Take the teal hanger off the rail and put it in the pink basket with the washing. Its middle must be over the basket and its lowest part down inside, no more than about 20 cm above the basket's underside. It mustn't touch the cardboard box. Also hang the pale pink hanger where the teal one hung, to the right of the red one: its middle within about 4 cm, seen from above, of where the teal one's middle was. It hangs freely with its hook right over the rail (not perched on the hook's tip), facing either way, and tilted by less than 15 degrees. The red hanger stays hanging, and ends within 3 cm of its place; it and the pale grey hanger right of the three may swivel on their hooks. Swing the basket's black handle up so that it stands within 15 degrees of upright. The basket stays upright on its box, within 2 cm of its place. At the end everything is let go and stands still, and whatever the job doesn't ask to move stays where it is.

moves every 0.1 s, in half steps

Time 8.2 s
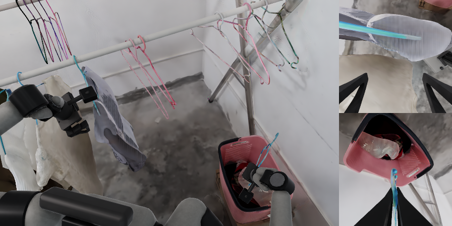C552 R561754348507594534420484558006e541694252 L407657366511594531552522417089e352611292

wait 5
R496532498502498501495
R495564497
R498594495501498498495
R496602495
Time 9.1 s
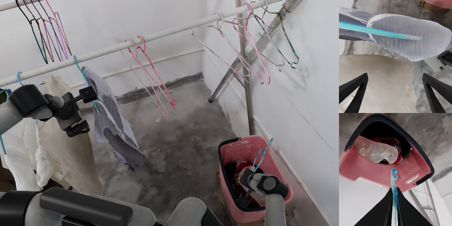C552 R559768347504594535419483556006e539697254 L407657366511594531552522417089e352611292

R502600501
R505596507
R507594508
R506594510
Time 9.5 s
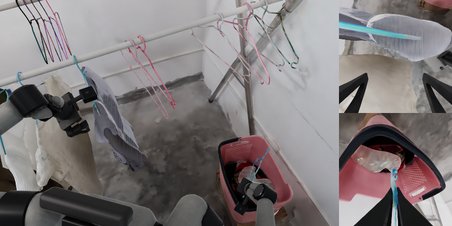C552 R559790346504594535419483556006e536702260 L407657366511594531552522417089e352611292

R505580512
R502564513
R503544515
R503536511
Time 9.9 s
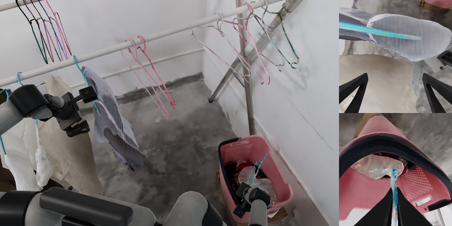C552 R560802347505593535419483556006e533705268 L407657366511594531552522417089e352611292

R499534506
R498536504e499494536
R498522504e504492525
R503504504
